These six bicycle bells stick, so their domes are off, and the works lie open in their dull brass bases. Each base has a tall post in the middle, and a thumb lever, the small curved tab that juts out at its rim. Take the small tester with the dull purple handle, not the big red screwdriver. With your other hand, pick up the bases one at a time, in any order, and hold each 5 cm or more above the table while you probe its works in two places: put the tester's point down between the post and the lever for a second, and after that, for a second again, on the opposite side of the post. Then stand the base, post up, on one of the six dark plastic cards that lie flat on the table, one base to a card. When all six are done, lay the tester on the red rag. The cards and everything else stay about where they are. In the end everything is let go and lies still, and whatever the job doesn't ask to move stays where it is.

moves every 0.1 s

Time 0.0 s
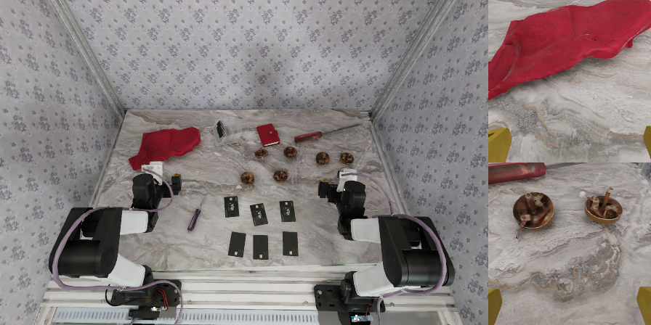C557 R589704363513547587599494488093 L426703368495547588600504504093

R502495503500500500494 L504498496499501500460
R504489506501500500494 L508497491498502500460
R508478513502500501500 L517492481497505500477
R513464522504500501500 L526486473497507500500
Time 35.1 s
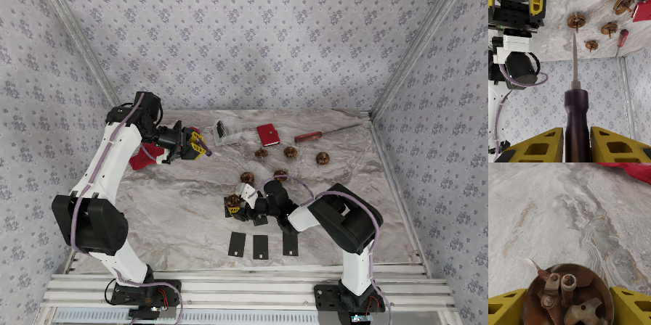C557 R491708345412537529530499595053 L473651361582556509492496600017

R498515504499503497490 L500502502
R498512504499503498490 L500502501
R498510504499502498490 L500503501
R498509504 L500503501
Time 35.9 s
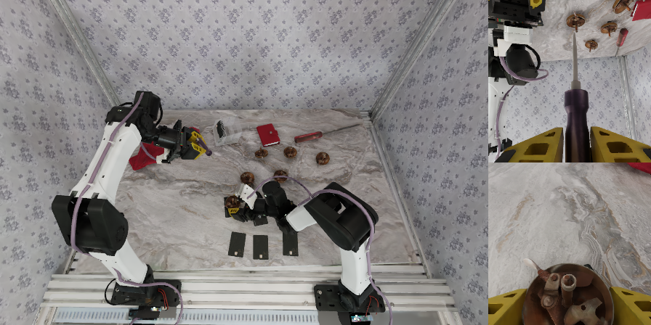C557 R490711346413539529531500595053 L473651361582556509492495600017

R499503502 L500503501
L500503501
L500502501
hold
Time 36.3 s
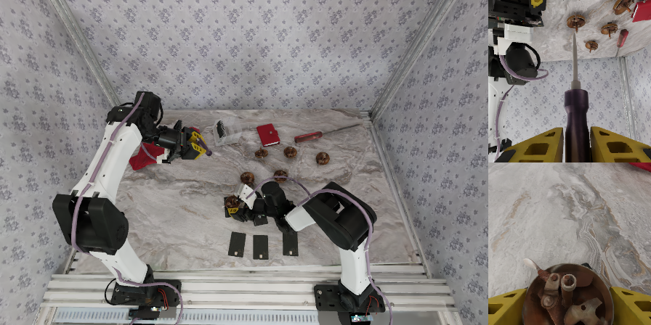C557 R490711346413540530532500595053 L473651361582557509492496600017

hold
hold
hold
R500500500500500500515
R500500500500500500515
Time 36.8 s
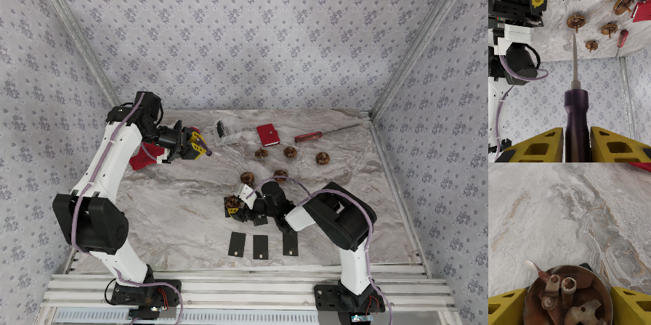C557 R490711346413539530532500595061 L473651361582557509492496600017

R500500500500500500511
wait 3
R501498499500500500500
R501495499501500501500
R501485499503500502500
R501475499505500504500
R505461501506501505500
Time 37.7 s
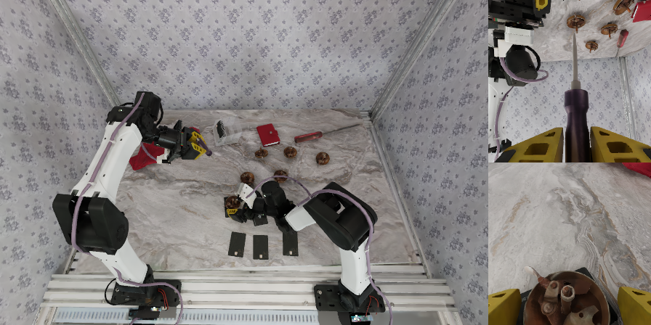C557 R490709347413538531533498595066 L473651361582557509492496600017

R509449502508501507500
R522447506506503505500
R534455509502505503500
R544474512497506499518
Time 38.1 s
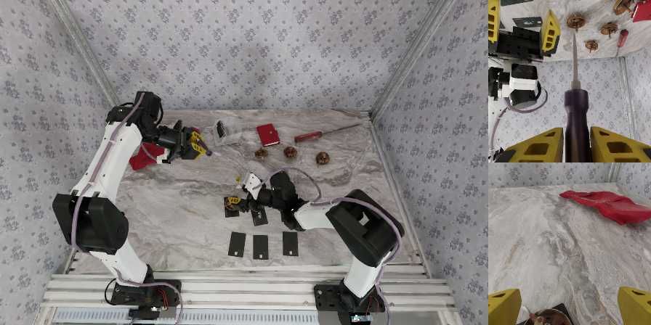C557 R494690351411526538537491592070 L473651361582557509492496600017

R548490511494506497518
R546502507491505495510
R546509504490504495500
R545509504491503496500
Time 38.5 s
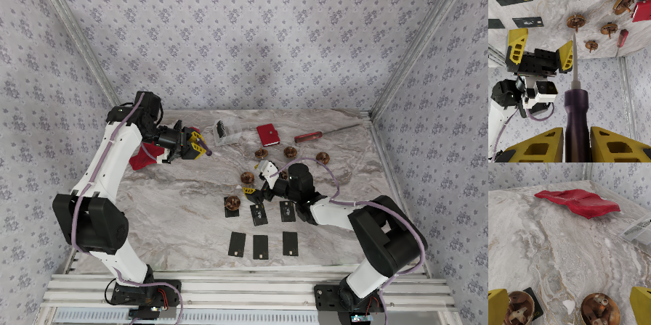C557 R508686358416528546546494588083 L473651361582557509492496600017

R546509504493503496500
R533509499494501497500
R533510498494501497500
R535510499494501497500
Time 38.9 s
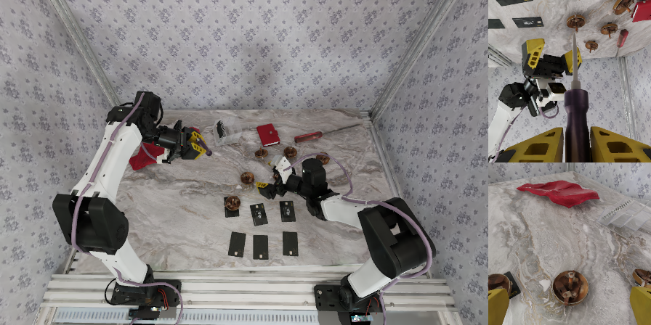C557 R519687363419531550552497585083 L473651361582557509492496600017

R543510503494502497500
R533508500495501497500
R528510498496500498500
R525510498496499499500
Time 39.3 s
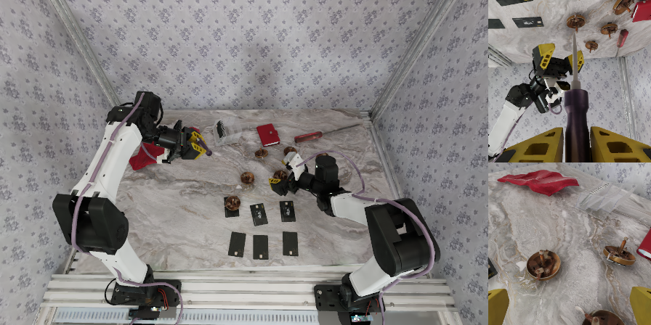C557 R529689366423534554557499582083 L473651361582557509492496600017

R526510499497499499500
R527512501496501499500
R516512496496499499500
R511515495495498499500
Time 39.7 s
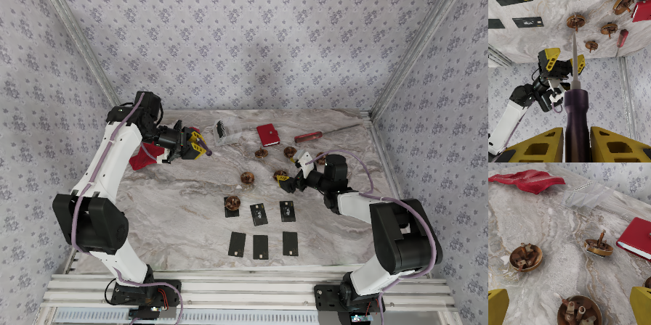C557 R537689369425534557560498580083 L473651361582557509492496600017

R510517495494498499500
R512518496494498499500
R511516496495498499500
R510513496496498499500
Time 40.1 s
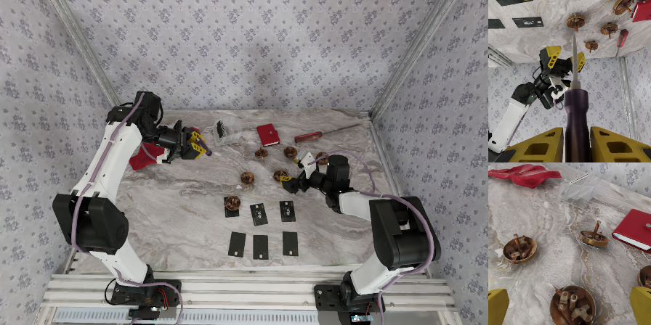C557 R540692370426535557561500579083 L473651361582557509492496600017

R509512496496498499500
R509512497496498499500
R508512496496498500500
R506510496496498500500
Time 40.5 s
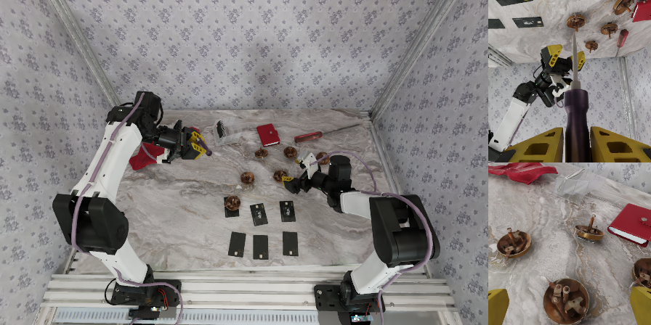C557 R542693370427536558562500578083 L473651361582557509492496600017

R504508495497497500500
R502506495497497500500
R502506495497497500500
R502506495497497500500
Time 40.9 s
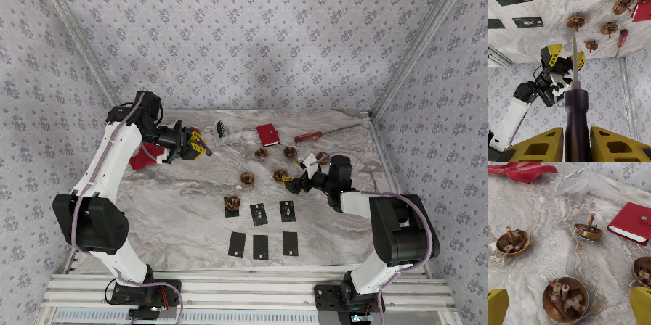C557 R543694370427536558562500579083 L473651361582557509492496600017

R502506495497497500500
R502506495497498500500
R501504496
R500503497
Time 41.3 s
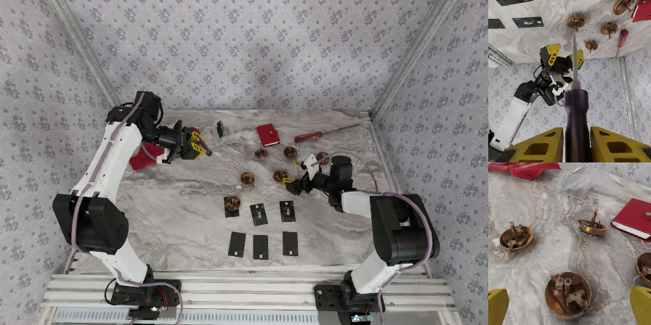C557 R543695369426537555560502580083 L473651361582557509492496600017

R500501498
hold
hold
hold
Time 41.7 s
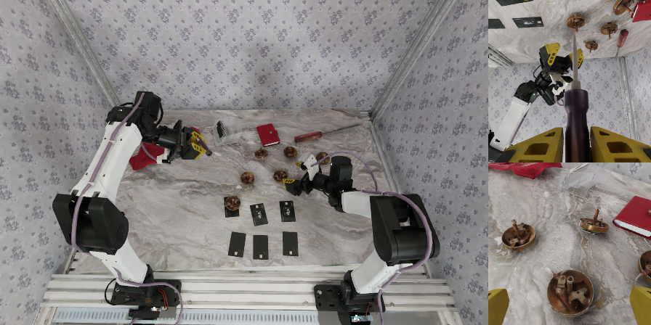C557 R543695369425538555560502580084 L473651361582557509492496600017

hold
R498503503
R495507504
R490515509502500500500
R486518513505501500500
R487510513506501500500
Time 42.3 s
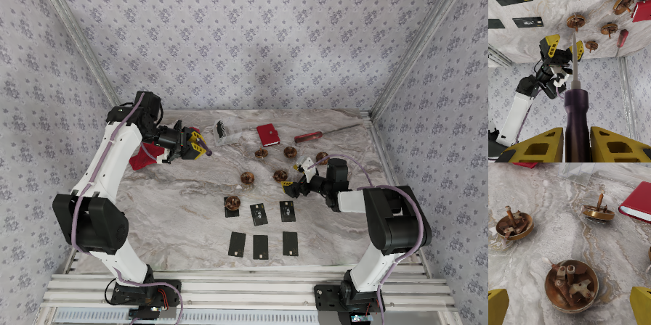C557 R541703369425540553559505581084 L473651361582557509492496600017

R487505514508502501500
R489501516508503501500
R490504516507503501500
R492501513506503500500
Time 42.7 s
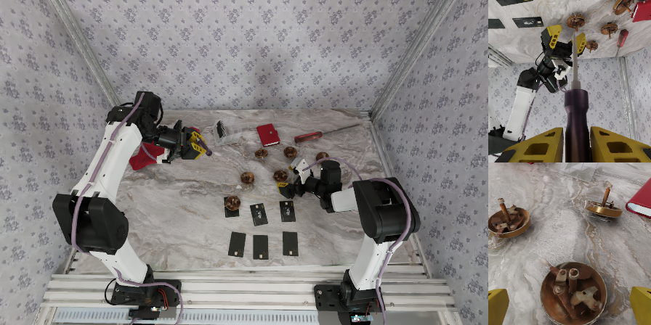C557 R539707371424538553559503581084 L473651361582557509492496600017

R494499511505503500500
R496498510504503500500
R496502509503503500500
R496504507502503500500
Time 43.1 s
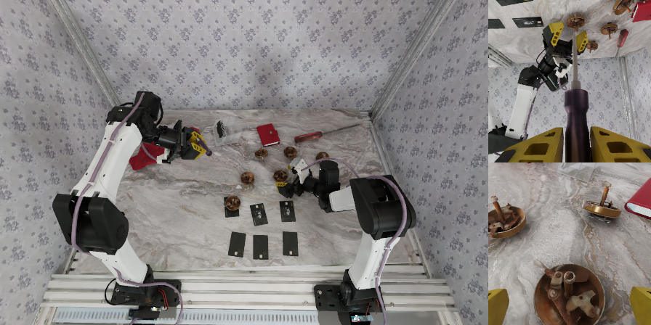C557 R538708373425538554559502581084 L473651361582557509492496600017

R496504506501503500500
R496504506
R497503506501502500500
R497501506
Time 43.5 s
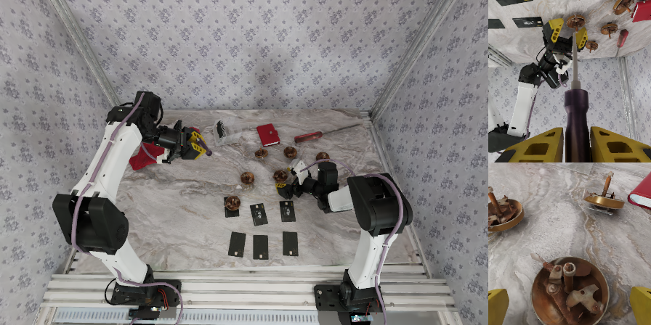C557 R538711373425539553559503581084 L473651361582557509492496600017

R497499505502502500500
R497498505502502500500
R497499504
R497499504
R497499504
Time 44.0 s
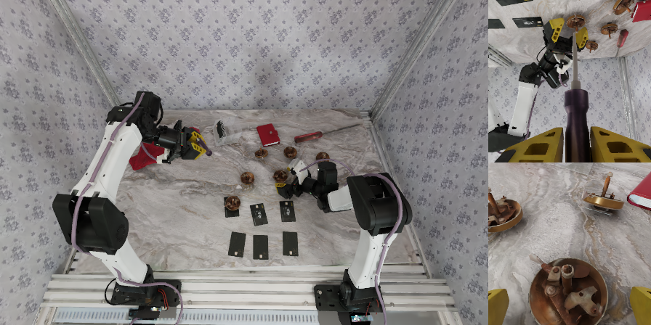C557 R538711373425539554559503581084 L473651361582557509492496600017

R498498504
R499498503
R500498503
hold
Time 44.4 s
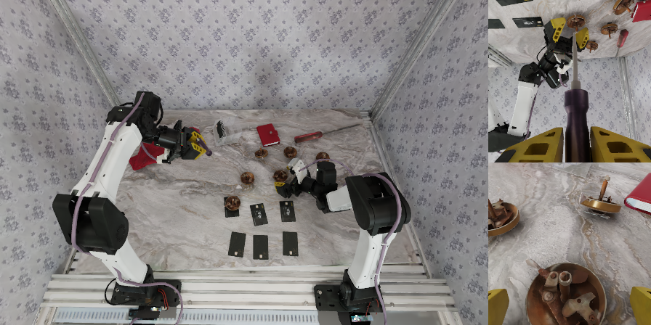C557 R537710374426538555560502580084 L473651361582557509492496600017

hold
hold
hold
R500500499500500500460
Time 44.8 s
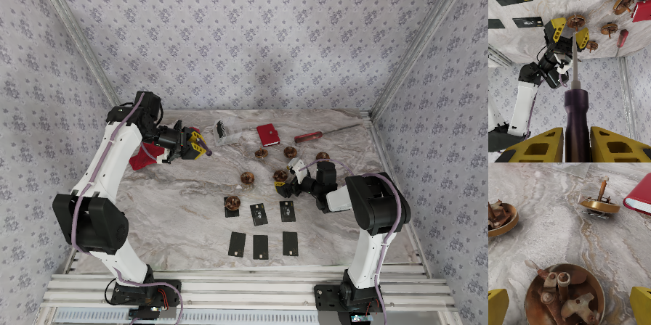C557 R537710374426538556561502579075 L473651361582557509492496600017

R500500499500500500460
R500500499500500500473
R500500499500500500486
R500500499500500500486
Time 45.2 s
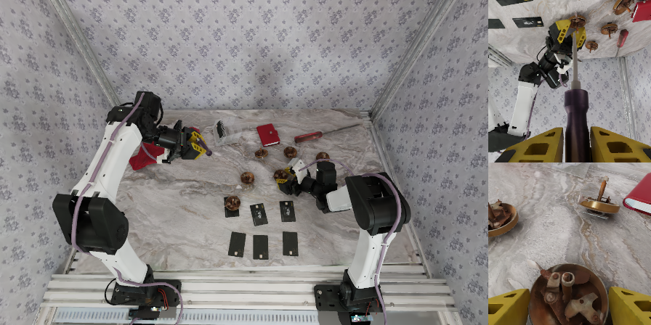C557 R537710374426538556561501579053 L473651361582557509492496600017

R500500499500500500486
R500496499
R500493499502500501490
R498482497503499501490
R496471495505498501490
R492458490505497501490
R489449485505495501490
R490456483503495500490
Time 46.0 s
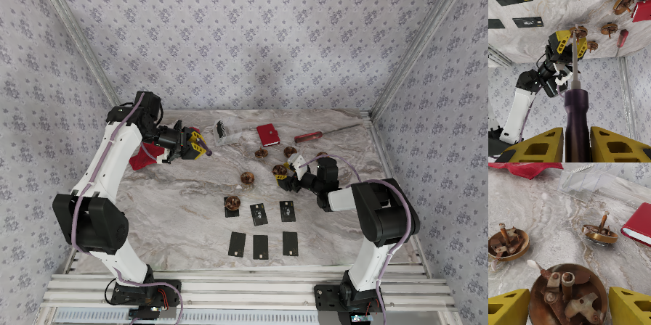C557 R535701374425534556559497581053 L473651361582557509492496600017

R486468476499493500490 L503501498500501500490
R482477469496491499490 L507503496500502500490
R480482467495490498490 L509503495500503500490
R477484462496488498490 L514506492499505500490
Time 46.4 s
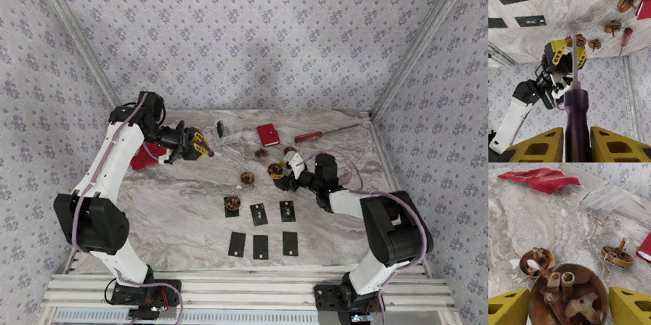C557 R529691368421534551554497584053 L475651360582557507495496600017

R475489459496487498490 L518509490498506500490
R475493457496486498490 L521511488498507500490
R474497455496485498490 L526514485497509500490
R475498455496485498490 L529517484496510500490
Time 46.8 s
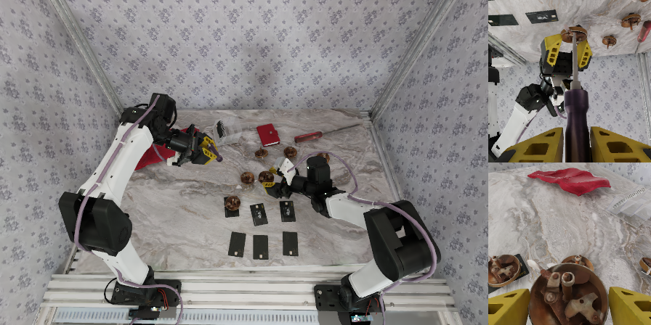C557 R520689358416537541543499590053 L482652356582557499503497600017

R476499457497486499490 L529518484496510500490
R485499468498489499490 L519515490497507500490
R489498472499491500490 L515513492497506500490
R492496476499492500490 L514511493498505500490
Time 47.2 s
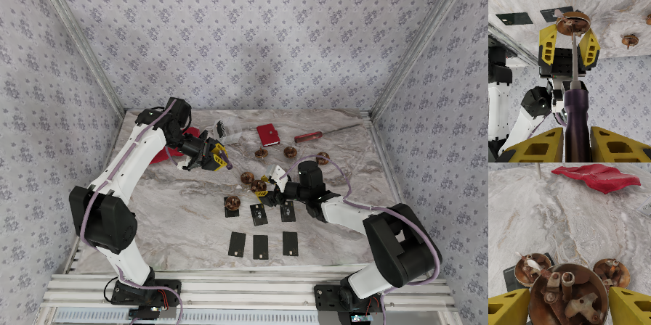C557 R514690351414539533536501593053 L489655353582557491511501599017

R490496475500492500490 L517511492499506500490
R491494476500492500490 L517508492500506499490
R494495480500493500490 L512507495500504499490
R498495484500495500490 L509507498500503499490
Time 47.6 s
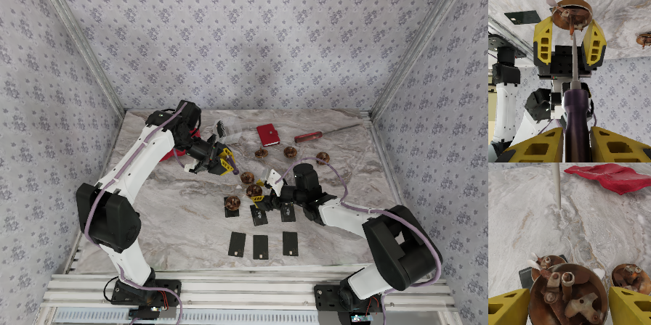C557 R510690347412539528531502595053 L494657349580557484517503599017

R501495487500496500490 L508506498500503499490
R502495489501496501490 L509507498500503499490
R502494489501496501490 L510506498500503499490
R502494489501496501490 L510505498500503499490
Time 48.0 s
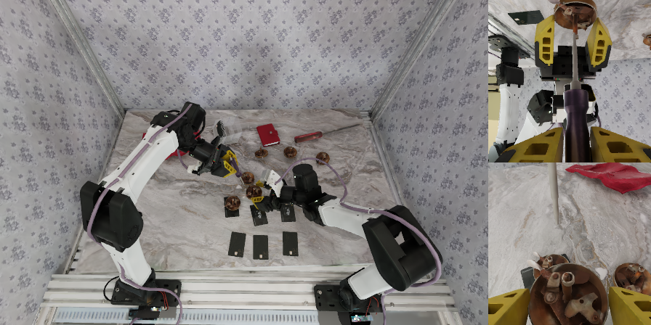C557 R510690346412540527531502595053 L496659348580558481520504598017

R501494490501496501490 L508504499501503499490
R501494491501497501490 L505502501
R501497494 L503500502
R501500496 L502499503502501498490
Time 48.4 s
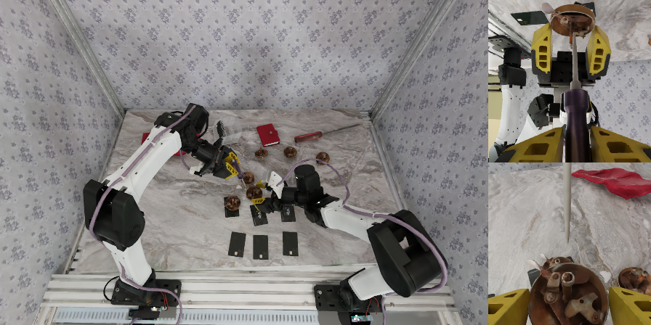C557 R510688344411538526528501596053 L497660347579558480521505598017

R501502498 L503499503503501498490
L503499503503501498490
L502498503502501498490
L502499502
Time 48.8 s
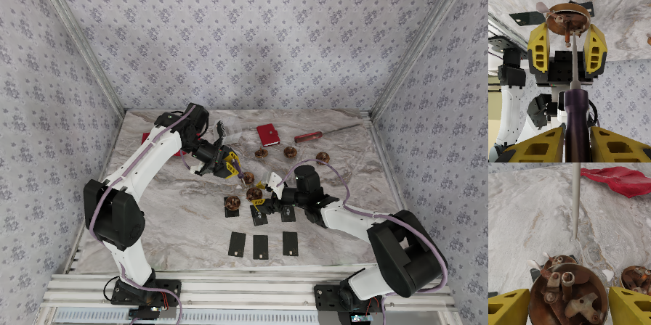C557 R510689343411539525527501596053 L497660348579558480521504598017

L502499501
hold
L501498499
hold
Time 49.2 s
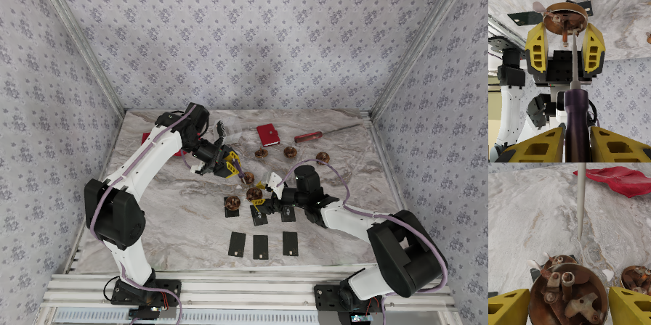C557 R510689343411539525527501596053 L497660348580557480522503598017

hold
hold
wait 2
L501504496499501501490
L503508491497501501490
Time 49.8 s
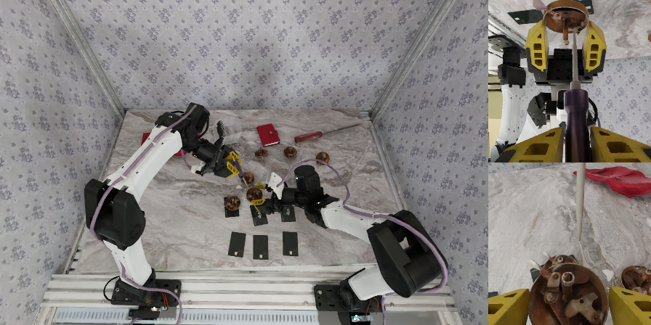C557 R510689343411539525527501596053 L498660348580557480522503597017

L505513490496502502490
L505517490494502503490
L502515492494501503490
L501518495494501503490
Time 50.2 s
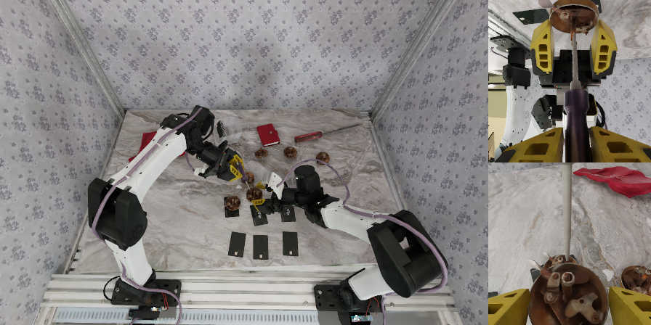C557 R510689343411539525527501596053 L500661346579557476525505597017

L501519496494500503490
L501519497494500503490
L500517497494500503490
L500515497495500503490
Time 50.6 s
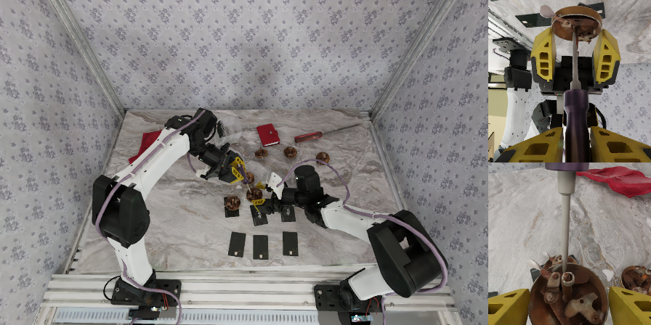C557 R510689343411539525527501596053 L501664346578557474526508596017

L500515498495500503490
L500515497495500503490
L500515498495500503490
L499512498496500502490
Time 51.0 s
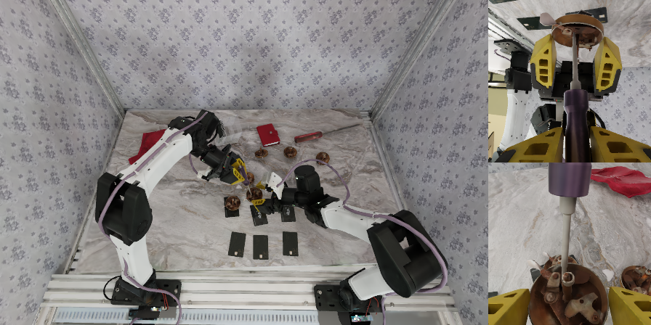C557 R510689343411539525527501596053 L502667346577557472526510596017

L499509498496500502490
L499507497497500502490
L498507497497500502490
L498505497
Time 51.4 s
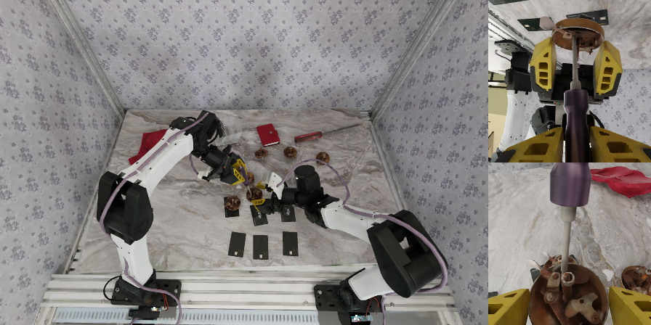C557 R510689343411539525527501596053 L502668346577557472527512596017

L498505497
L498505497
L498505497
L498504497
L498504497
L498504497
L498503498
L499502499
L499502499
L499502499
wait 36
L498493499502499499490
L496485498505499498490
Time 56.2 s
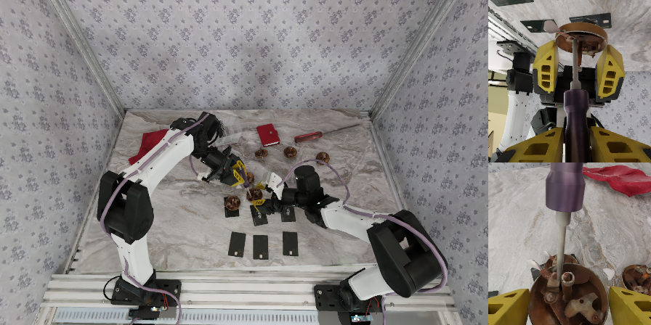C557 R510689343411539525527502596053 L502669345576557471526513595017

L494477499507498497490
R499498501 L492467500510498496490
L492464507511497495490
L492461515513496492490
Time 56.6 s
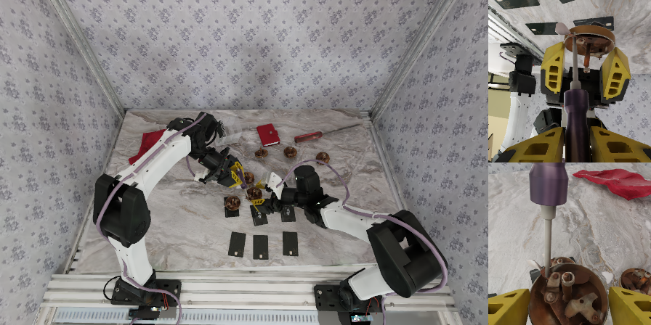C557 R510688344411538525527500596053 L500667344575560471526513596017

L494464516512496492490
R501504498 L496466515512497492490
R501504498497499499490 L499468511512498493490
R501504498497499499490 L500469510512499493490
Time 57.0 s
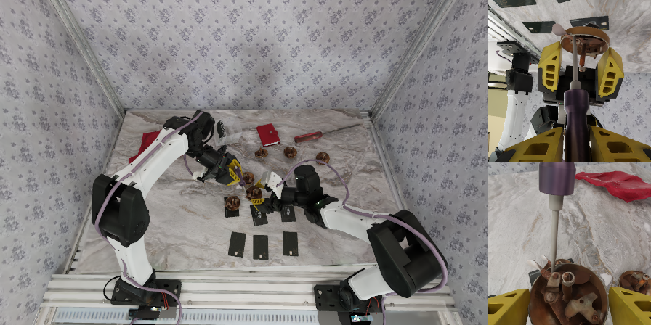C557 R510688344411537526527499596053 L498666345576559473524513596017

R501504498 L500469510512499493490
R501504498 L500469510512499493490
R501504497 L502471508511499493490
R501503498 L504479505508500494490
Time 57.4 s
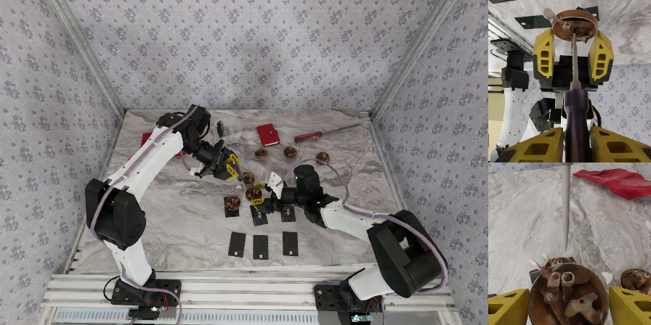C557 R510688344411538525527501596053 L497660346578559479522506597017

R500502498 L505490504505501495490
L505497505502501496490
L505500504501501497490
L504500503
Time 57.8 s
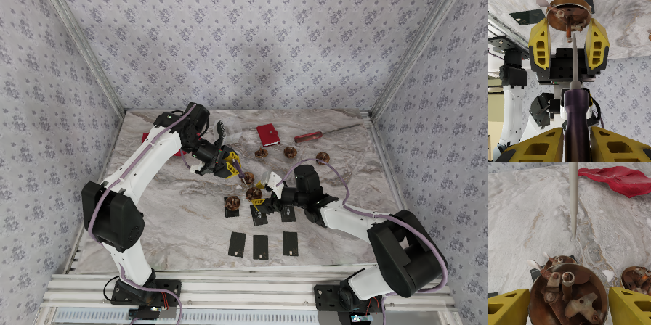C557 R510688343411539525527501596053 L498658347579558481523502597017

L503501502
L502502501
L501503501
L501504501
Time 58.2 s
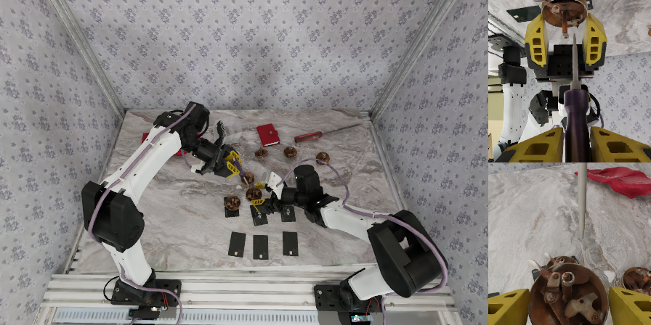C557 R510688343411539524527502596053 L498658347580556481523501597017

L501504501
L500505500
L500504500
L500503500
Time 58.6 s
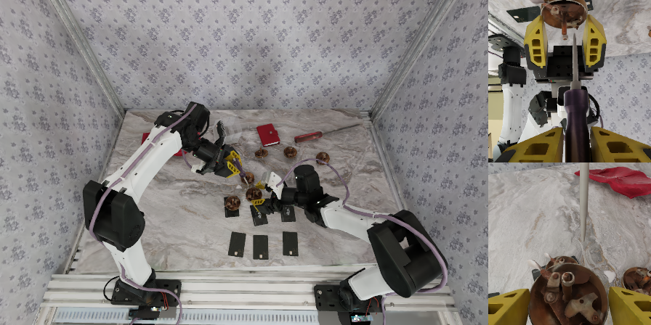C557 R510688343411539524527502596053 L498658348580557480523501597017

L500502499
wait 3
L505505499499501501490
L511508499498503501490
L517513500497504502490
L520513499497505501490
L516508498499504501490
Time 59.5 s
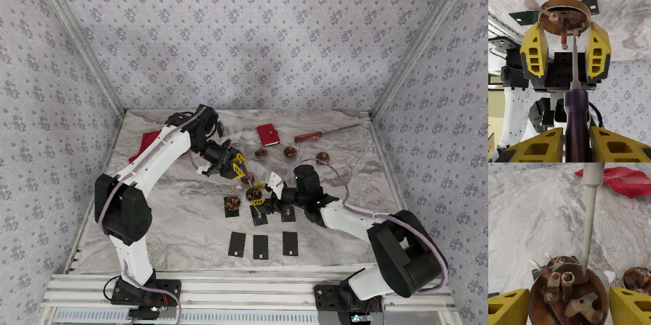C557 R510688343411539524527502596053 L503663348578557475527506596017

L511507499499503501490
L508506500499502501490
L507507500498502501490
L505507499
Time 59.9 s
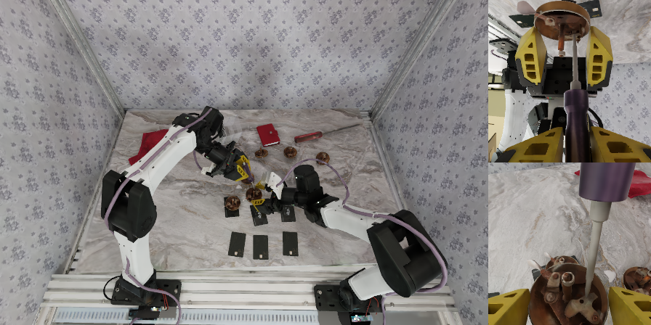C557 R510689343411539524527502596053 L505665348577557473528507596017

L505506499498501501490
L505505498
L505504498
L505505498498501501490
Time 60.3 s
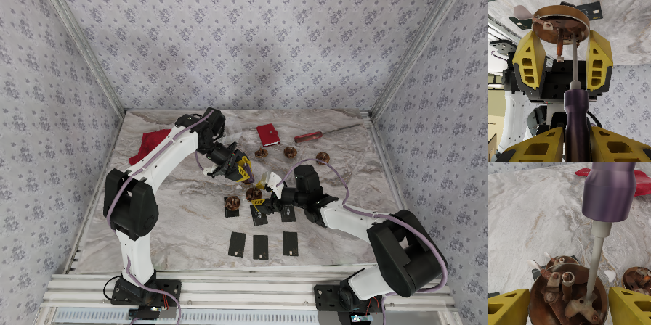C557 R510689343411539524527502596053 L506667348577557472529508595017

L504508498497501502490
L504507498497501502490
L503503498
L502501497
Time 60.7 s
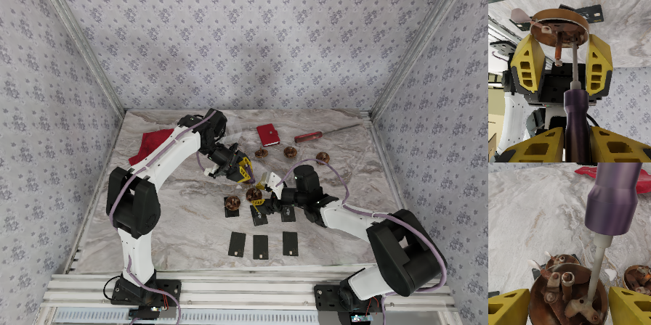C557 R510689343411539524527502596053 L506669349577557471529509595017

R500498501 L502501497
R500498500 L501500497
R500498500 L501500497
L501501497
R500498500 L500501497
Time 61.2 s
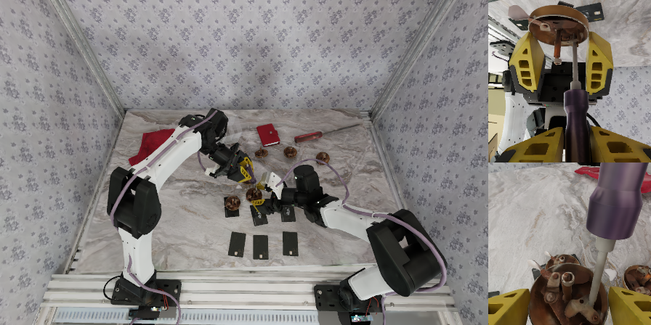C557 R510689343411539524527502596053 L507669348576557470530509595017

L499501498
R500498500 L498501498
L498501499
hold
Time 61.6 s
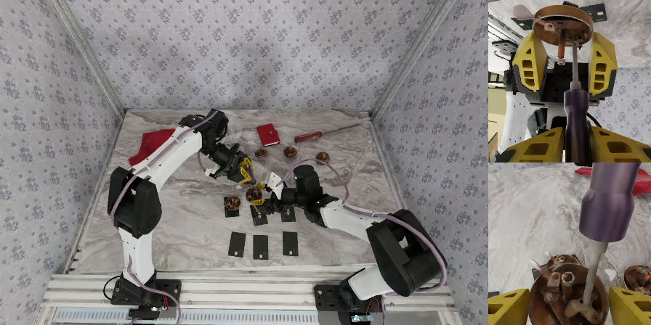C557 R510689343411539524527502596053 L507669348576557469530511595017

hold
hold
L500501500
L500502501
L500502501
L500502500
L500502501
L500502501
L500502500
L500502500
L500502500
L500502500
L500502500
L500502500
L500502500
L500502500
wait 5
